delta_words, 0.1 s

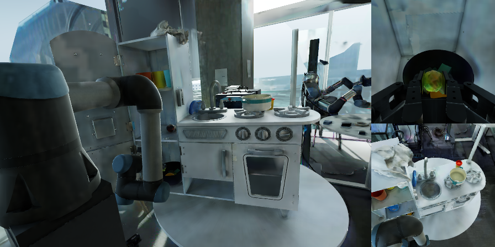R -177 442 893, 39 47 79, 90 0 -44, 28. Camera 646, -2 24 97, 100 10 0

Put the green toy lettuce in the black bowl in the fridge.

R right 7 down 12 away 19 tipaway 0 close 28
